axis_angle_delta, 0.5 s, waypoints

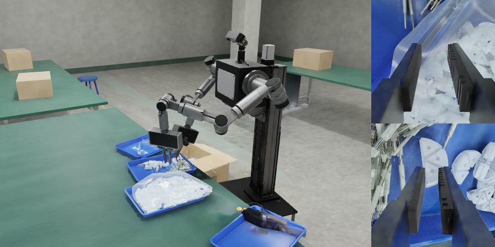R 414 55 47, 42 6 -90, 86 27 42, 10. L 516 243 118, -11 -12 -99, -72 70 -1, 20. Camera 942 1677 864, -32 -88 -34, -94 34 0

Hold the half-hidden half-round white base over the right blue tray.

right position: 0.2 -1.0 -0.7; rotation: 0.92 0.36 -0.14 11.3; gripper: 0.0
left position: 0.0 0.0 0.0; gripper: 2.0
